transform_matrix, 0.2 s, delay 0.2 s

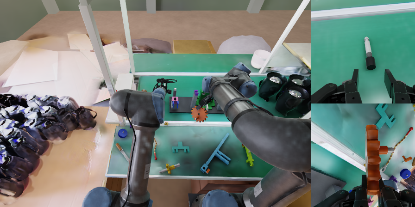R 496 -234 198, -14 56 -82, -64 58 51, 15. L 806 -32 37, 78 -12 -62, -16 -99 0, 40. Camera -85 -1 914, 65 2 -76, 3 -100 -1
right matrix: -0.753 -0.642 -0.144 0.496 -0.598 0.577 0.556 -0.234 -0.274 0.505 -0.818 0.198; gripper: 0.015
left matrix: 0.611 -0.160 0.775 0.806 -0.100 -0.987 -0.125 -0.032 0.785 -0.002 -0.619 0.037; gripper: 0.040

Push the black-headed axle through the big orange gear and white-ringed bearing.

right matrix: -0.753 -0.642 -0.143 0.496 -0.598 0.577 0.557 -0.234 -0.275 0.505 -0.818 0.198; gripper: 0.000
left matrix: 0.613 -0.160 0.774 0.827 -0.101 -0.987 -0.124 -0.037 0.784 -0.002 -0.621 0.020
